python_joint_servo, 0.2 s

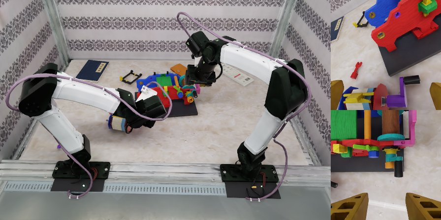R joints 39 80 75 -58 7 32, 275 -112 198, 43 18 -89, 11 -98 -14, 39. L joints -74 75 42 -36 -55 -37, 203 103 127, 85 4 -53, -21 -89 -40, 92. Camera -534 -14 820, 73 2 -69, 2 -100 0
right.servo_j([0.675, 1.404, 1.317, -1.014, 0.122, 0.553])
right.gripper.move(0.039)
left.servo_j([-1.292, 1.315, 0.733, -0.623, -0.956, -0.639])
left.gripper.move(0.092)

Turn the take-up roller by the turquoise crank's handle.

right.servo_j([0.716, 1.253, 1.088, -0.771, 0.265, 0.501])
right.gripper.move(0.038)
left.servo_j([-1.236, 1.128, 0.628, -0.647, -0.815, -0.665])
left.gripper.move(0.093)
